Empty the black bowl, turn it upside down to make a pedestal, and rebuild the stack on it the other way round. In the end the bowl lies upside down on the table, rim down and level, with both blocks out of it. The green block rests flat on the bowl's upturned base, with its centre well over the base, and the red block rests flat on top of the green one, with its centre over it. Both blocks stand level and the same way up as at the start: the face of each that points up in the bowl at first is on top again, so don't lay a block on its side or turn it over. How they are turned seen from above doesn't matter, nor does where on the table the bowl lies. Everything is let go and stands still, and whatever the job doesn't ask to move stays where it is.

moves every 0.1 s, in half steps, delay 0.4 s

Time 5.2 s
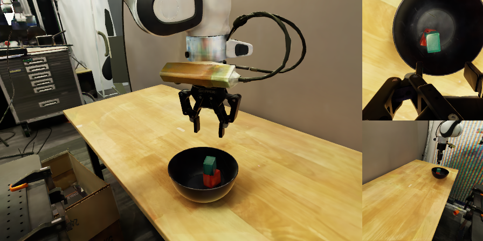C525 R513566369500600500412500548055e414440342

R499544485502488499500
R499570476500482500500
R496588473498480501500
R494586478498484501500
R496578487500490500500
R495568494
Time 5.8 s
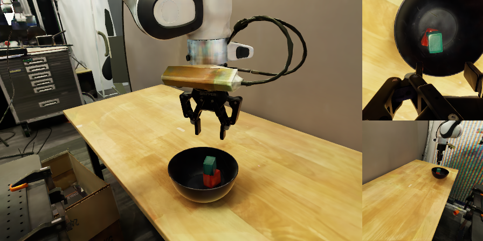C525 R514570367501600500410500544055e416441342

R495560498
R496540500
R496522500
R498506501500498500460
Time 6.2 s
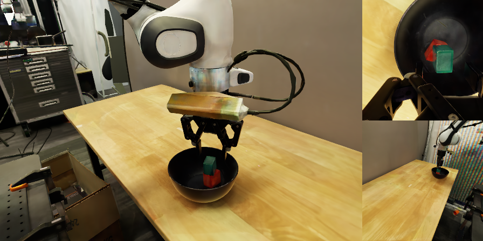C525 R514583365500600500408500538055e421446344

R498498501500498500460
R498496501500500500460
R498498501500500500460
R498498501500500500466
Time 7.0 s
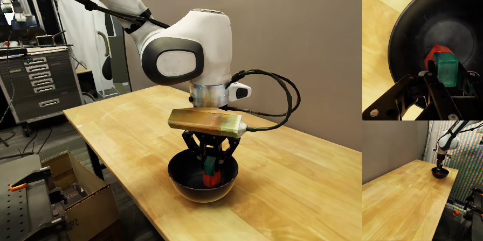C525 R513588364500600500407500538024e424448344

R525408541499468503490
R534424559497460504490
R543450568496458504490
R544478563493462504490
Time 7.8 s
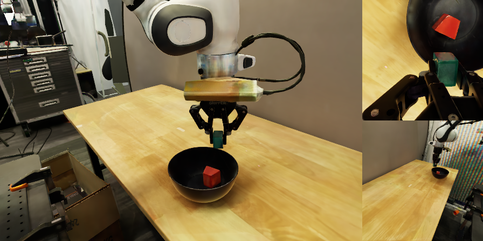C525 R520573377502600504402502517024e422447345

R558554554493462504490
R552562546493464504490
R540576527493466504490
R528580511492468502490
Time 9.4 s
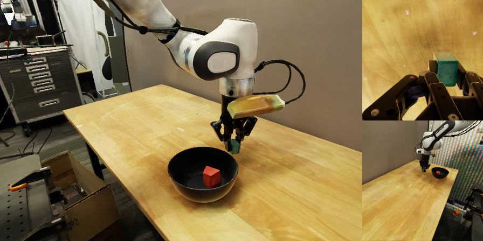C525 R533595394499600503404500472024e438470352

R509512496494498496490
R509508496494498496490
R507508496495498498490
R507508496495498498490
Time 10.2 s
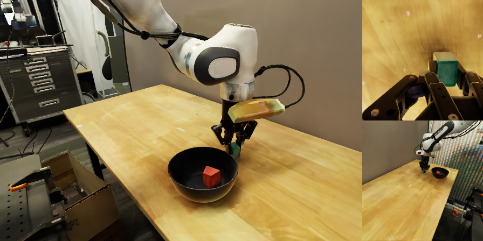C525 R534597394500600502404500471024e439472352

hold
hold
hold
hold
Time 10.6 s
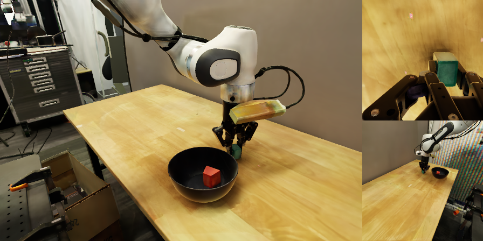C525 R534598393500600500405500470024e439473352

hold
R497498499500500500524
R497500499500500500524
R497500499500500500524
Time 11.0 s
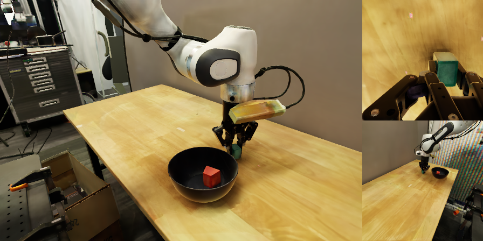C525 R534598394500600500404500471024e439473353

R497500499500500500517
R497472499500498500508
R497446499
R495402494500482500500
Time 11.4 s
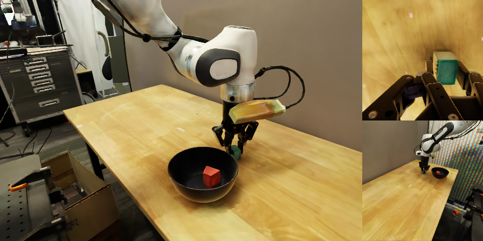C525 R534598394500600500404500471039e439473352

R487366487498466501500
R464376462499458503500
R442400437500456504500
R425430416501458506500
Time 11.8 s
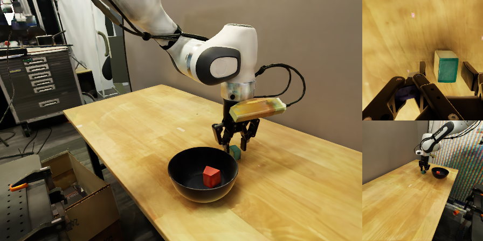C525 R536592394502600500405502468047e438469351

R415462404499458507505
R412480403501458506505
R416490410502460504500
R431494432503468501500
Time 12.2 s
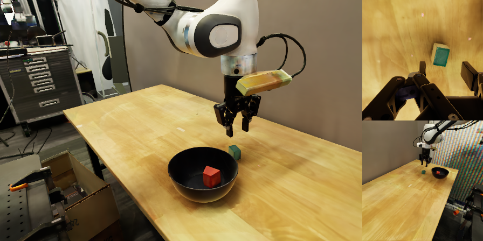C525 R534578390502600500412502453047e434461348

R438492442504472498500
R444490450504474498500
R450490453504476498500
R456490457504478498500
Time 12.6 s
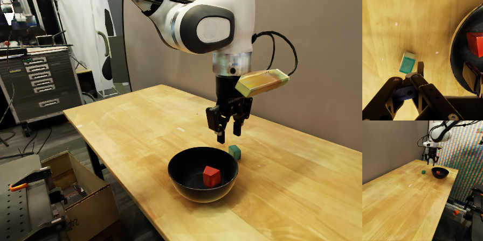C525 R525577377499600499421499439052e429452342

R464490462504480498500
R469490469503484496500
R472490474503486496500
R474490475501486497500
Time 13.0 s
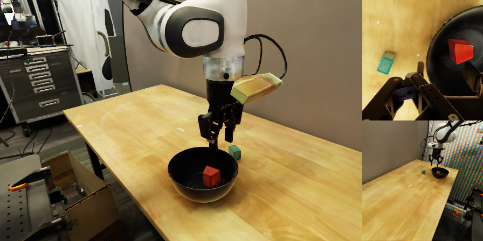C525 R519577370499600500428499431052e426448338

R475490477502486499500
R477490476504486498500
R480492478504490498500
R483492484504492498500
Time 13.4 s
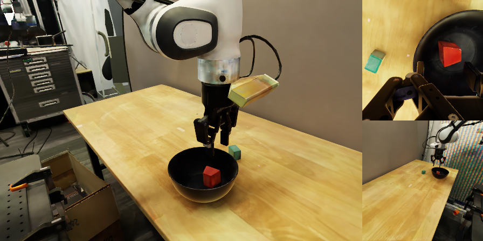C525 R517577367499600499431499428052e424446337

R486492489504494498500
R488492493504494498500
R489492492504494498500
R489492492504494498500
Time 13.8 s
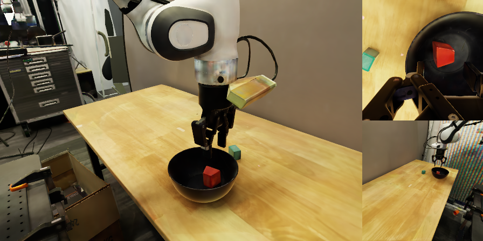C525 R515577365499600499433499426052e423445336

R489492492
R493492495
R496494500
R497498504
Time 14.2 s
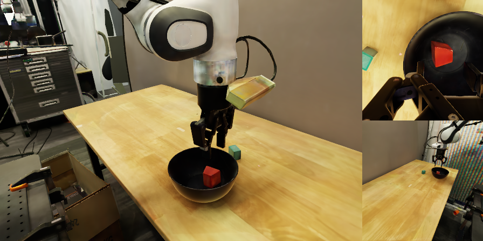C525 R515577365499600500434499425052e422444335

R500502504
R500504504
R502504504
R504502503
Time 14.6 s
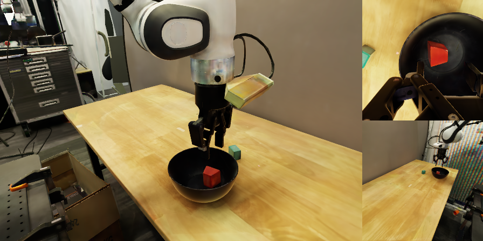C525 R514576364500600500435500424052e421443334

R504502503
R504502503
R503502501
R503502501
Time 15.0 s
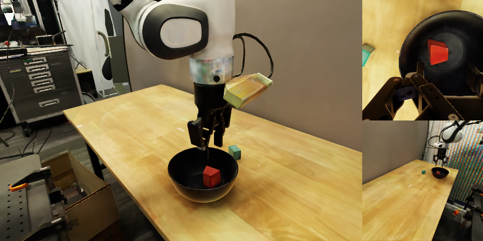C525 R513576364500600501435500424052e421443334

R503502501
R501524502
R497546504
R497564504
R496574502
R498574501
R501570502
R503568501
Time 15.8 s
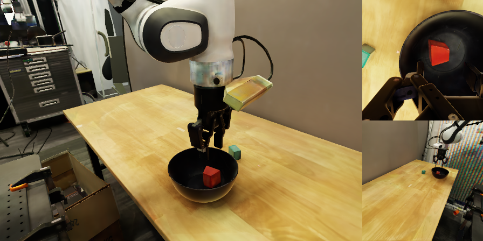C525 R513579364500600501435501424052e423444335

R504566500
R506548499
R508530498
R511514499496500497460
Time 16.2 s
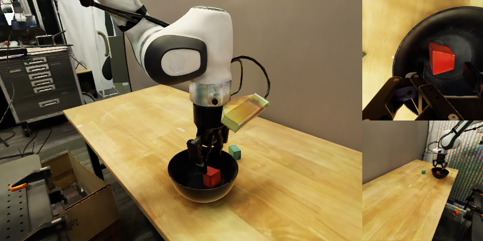C525 R512589365499600502435501424052e427448335

R513506498496500497460
R510504497495500498460
R507504496496500500460
R504506498496502500467
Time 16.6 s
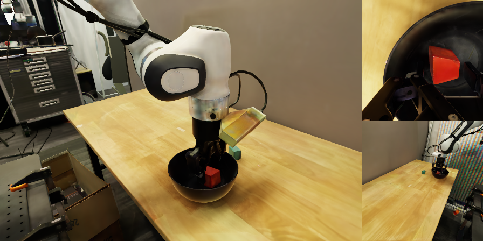C525 R511595365499600502435501424050e430451336

R499506498498502501467
R496480497498502501467
R496454497
R496428497499512503490
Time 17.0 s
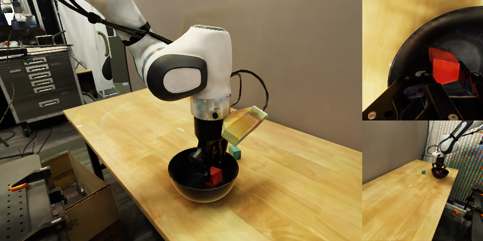C525 R513595365500600501435501424033e430451337

R491402495499520503490
R491396491499534503490
R490398489499544503490
R494412483502550504490
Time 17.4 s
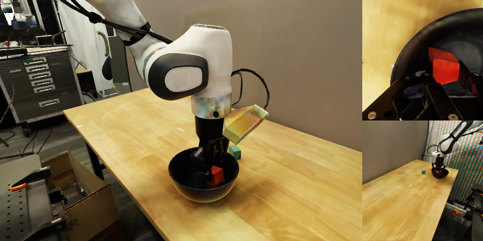C525 R514593365501600501434501425033e429450337

R497426481503552505490
R506440475504554504490
R514452471504556504490
R521462470504556504490
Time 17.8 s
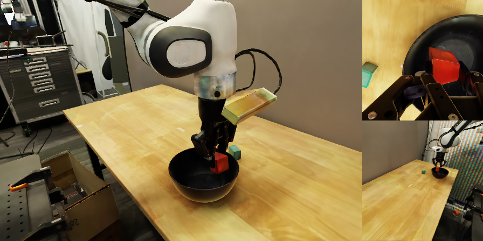C525 R517581363502600499421501438032e425446336

R523470471504556504490
R528480471504556504490
R531488473504554504490
R533494472505554506490
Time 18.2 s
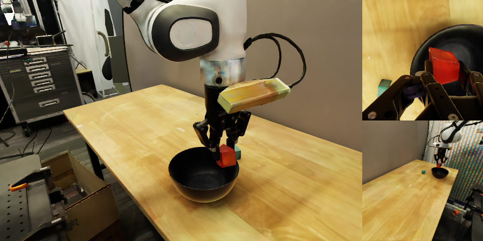C525 R521575358502600499408502461032e423445335

R536496473507554505490
R539496474506556504490
R540496473506556504490
R539500474506556504490
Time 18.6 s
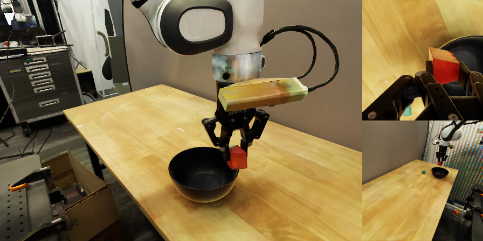C525 R526573352502600498401502487033e425446335

R539502476506556504490
R538512477506556504490
R537520480507554505490
R530532485507554505490
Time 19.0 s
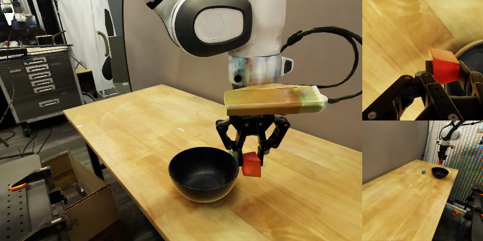C525 R534573345503600498402503518032e429450335

R526540489506554504490
R518548496506556504490
R513552503506556504490
R508552507505554502490
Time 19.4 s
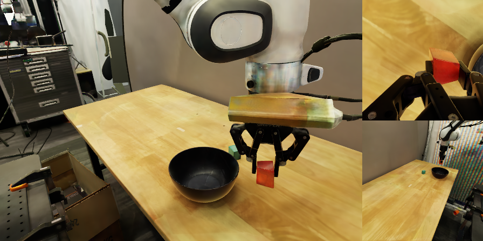C525 R539576340502600498409503541032e432454335

R507548510504550500490
R507532510506538499490
R509526509505524497490
R508522507505514497490
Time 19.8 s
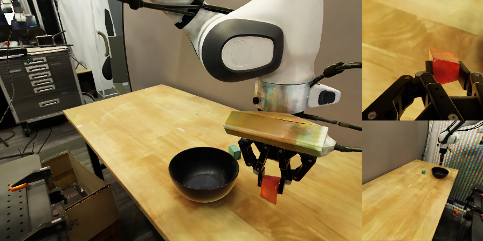C525 R540584338500600498423502564032e436460337

R507518505505510497490
R505518506506508499490
R505516506506506499490
R506516508506506499490
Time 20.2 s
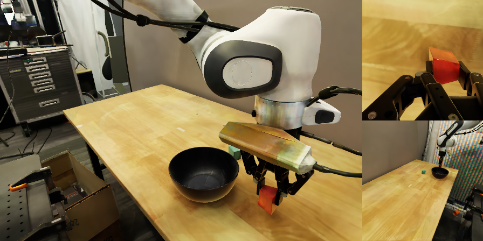C525 R541590338500600497433502574032e439463338

R506516508505506497490
R506512508505504497490
R505506506507504496490
R504502509508504498490
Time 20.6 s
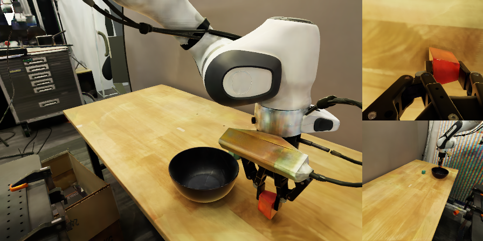C525 R541594338499600497434502575032e440466339

R504496509508504498490
R504496507506504499490
R504494507506504499490
R504496507506504499490
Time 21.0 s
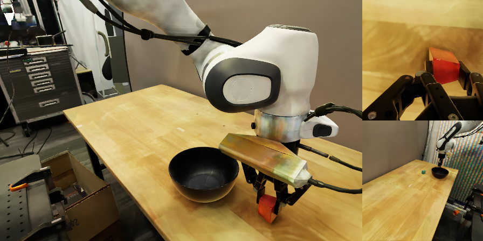C525 R541596338500600497434502575032e440467339

R503496505506502499490
R501496502
R500498500
hold
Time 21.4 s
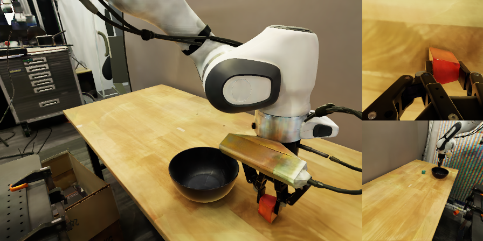C525 R541596339500600498435502576032e441467339

hold
hold
hold
R499498503
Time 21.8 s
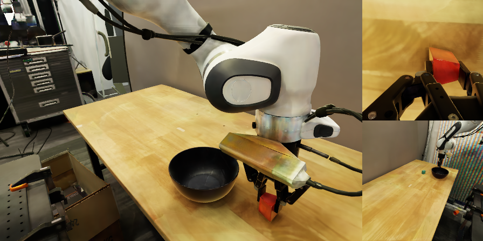C525 R542595339500600499436501577032e441467339

R498498505500500500522
R497498504500500500522
R499498503500500500523
R498498501500500500516
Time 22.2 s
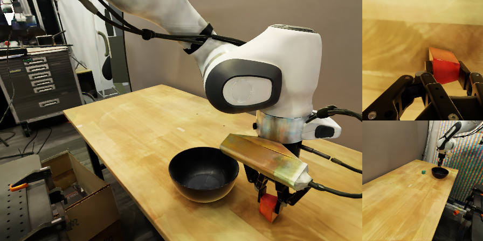C525 R542595339500600500435500576032e441467339

R499478498500500500508
R499456498
R494424501508500507494
R483400502517500516494
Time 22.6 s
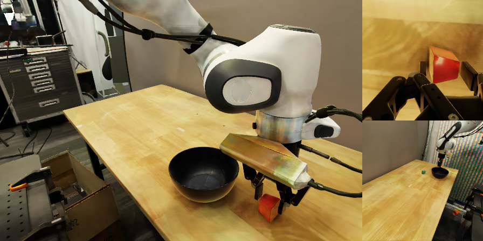C525 R542595339500600500435500576055e440466338

R451396509526500525488
R427400514532500529493
R419434516528500526488
R423464516522500522493
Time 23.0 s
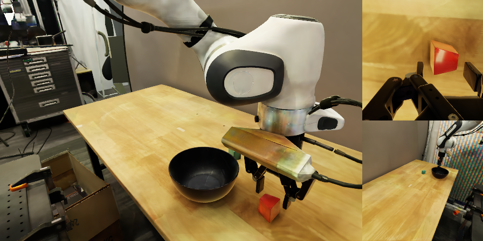C525 R543589340500600502435498576049e439464337

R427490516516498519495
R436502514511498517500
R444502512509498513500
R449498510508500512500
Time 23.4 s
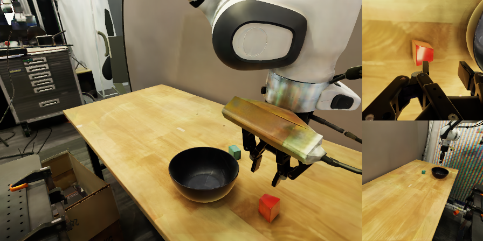C525 R535576341488598518437479575034e436458331

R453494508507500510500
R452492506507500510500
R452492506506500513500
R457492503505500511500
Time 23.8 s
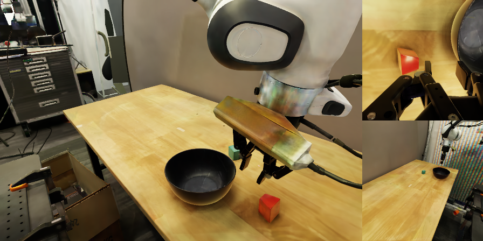C525 R531577343485596521437474573034e435456330

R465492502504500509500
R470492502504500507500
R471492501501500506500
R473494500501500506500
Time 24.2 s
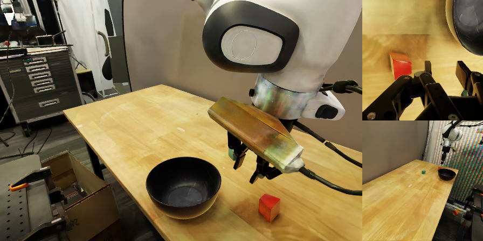C525 R528577344482596524438470573034e435455330

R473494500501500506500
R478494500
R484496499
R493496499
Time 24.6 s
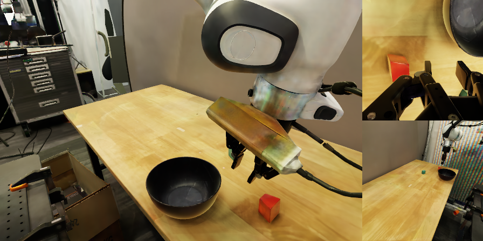C525 R527577344482595524438469573034e434455329

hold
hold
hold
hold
